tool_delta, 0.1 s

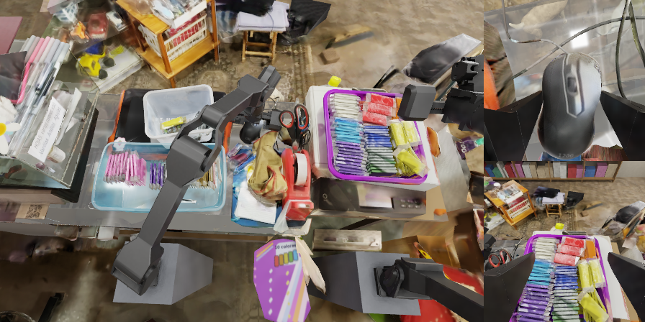R 393 432 327, 2 65 76, 100 0 -3, 86. L 55 772 457, 5 98 18, 98 -1 -21, 64. Camera 790, 2 92 38, 100 -2 0

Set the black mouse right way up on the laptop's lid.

R500500500 L500500500500500500495
